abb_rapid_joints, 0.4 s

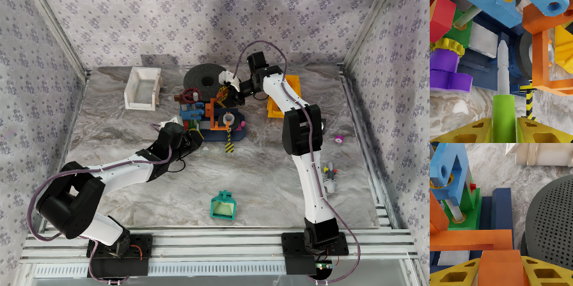R joints 16 146 131 -49 -58 -61, 504 -18 109, -1 87 -49, 100 0 -1, 20. L joints -37 86 39 13 -1 -58, 334 66 108, 68 -47 -57, 9 -72 69, 13. Camera -161 -6 947, 49 1 -87, -1 -100 -1
T_ROB_R: MoveAbsJ [15.6,146.4,131.2,-49.3,-57.7,-60.9], vmax, fine, tool0;
T_ROB_R: g_MoveTo 19.9;
T_ROB_L: MoveAbsJ [-37.3,85.8,38.8,12.7,-0.7,-58.1], vmax, fine, tool0;
T_ROB_L: g_MoveTo 13.2;

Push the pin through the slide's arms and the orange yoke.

T_ROB_R: g_MoveTo 5.8;
T_ROB_L: MoveAbsJ [-37.4,85.7,40.1,17.8,-0.4,-57.7], vmax, fine, tool0;
T_ROB_L: g_MoveTo 0.2;
